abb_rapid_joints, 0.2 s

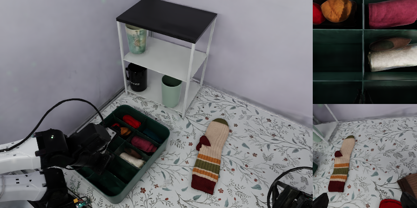R joints 39 75 53 -11 7 25, 318 -158 206, 72 44 -54, 32 -90 -29, 95. L joints -28 42 24 -44 -12 -23, 182 343 66, 52 -3 -85, -4 -100 2, 2. Camera -49 -8 755, 56 38 -73, 56 -83 0
T_ROB_R: MoveAbsJ [39.2,74.6,52.6,-11.4,6.6,25.3], vmax, fine, tool0;
T_ROB_R: g_MoveTo 95.0;
T_ROB_L: MoveAbsJ [-27.7,41.5,23.7,-43.8,-11.5,-23.1], vmax, fine, tool0;
T_ROB_L: g_MoveTo 1.9;

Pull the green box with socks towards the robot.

T_ROB_L: MoveAbsJ [-28.8,40.5,22.7,-45.7,-12.3,-24.3], vmax, fine, tool0;
T_ROB_L: g_MoveTo 28.1;
